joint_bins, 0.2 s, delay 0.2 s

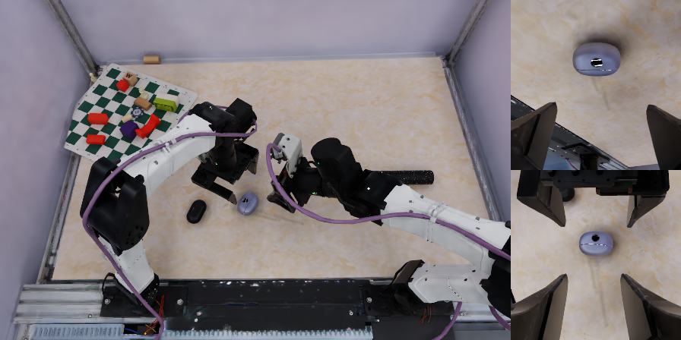R joints 47 69 46 -8 -15 -5, 219 -9 167, 35 79 -50, 89 -45 -8, 52. L joints -36 103 85 -71 0 -97, 258 76 108, 0 -1 -100, 87 -49 1, 87. Camera -156 10 960, 47 3 -88, 0 -100 -4

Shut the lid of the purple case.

128 128 128 128 128 128 154 128 128 128 128 128 128 254
